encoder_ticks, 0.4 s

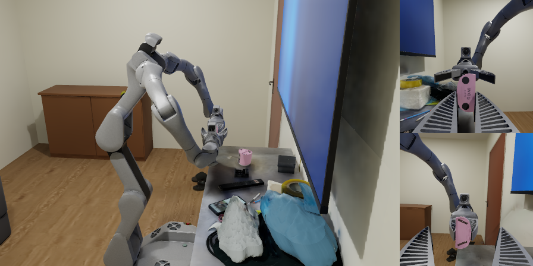R joints 23 -70 -135 -96 67 60 48, 341 -41 251, 0 100 0, 100 0 3, 117. L joints -9 67 120 -94 -63 -58 -45, 338 16 225, 1 -100 2, -100 -1 -2, 31. Base. Camera 456 -1830 887, -10 93 -34, 99 11 0
2314,1257,511,959,2810,2731,2591,117,1950,2816,3414,983,1330,1393,1534,31,0,0,2048

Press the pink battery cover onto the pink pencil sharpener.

2312,1258,511,960,2809,2734,2590,120,1946,2812,3415,984,1329,1398,1531,27,0,0,2048
